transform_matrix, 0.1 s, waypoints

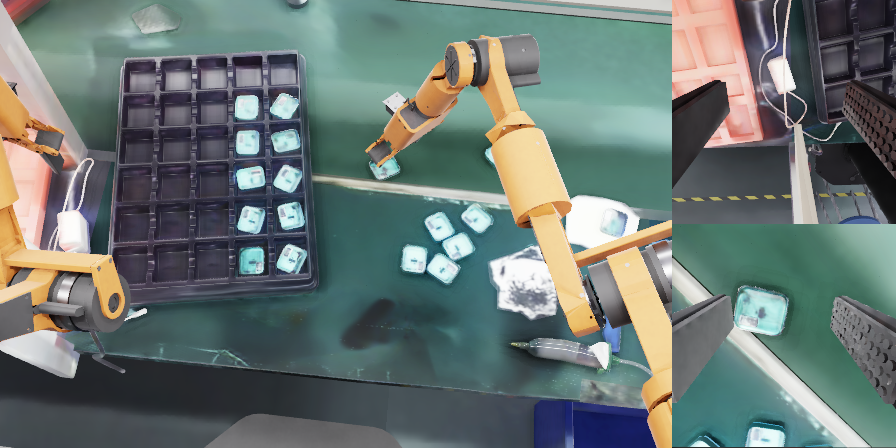R 635 -85 50, 18 17 -97, 70 -72 0, 62. L 462 390 223, 2 -2 -100, -3 -100 2, 72. Camera 68 -57 1066, 39 5 -92, 12 -99 0
right matrix: 0.694 0.698 0.179 0.635 0.677 -0.716 0.168 -0.085 0.245 0.004 -0.969 0.050; gripper: 0.062
left matrix: 1.000 -0.025 0.016 0.462 -0.025 -1.000 -0.016 0.390 0.016 0.016 -1.000 0.223; gripper: 0.072

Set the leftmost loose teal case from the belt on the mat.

right matrix: 0.776 0.599 0.198 0.625 0.582 -0.801 0.144 -0.071 0.245 0.004 -0.969 0.034; gripper: 0.056
left matrix: 1.000 -0.025 0.017 0.461 -0.025 -1.000 -0.017 0.388 0.017 0.016 -1.000 0.222
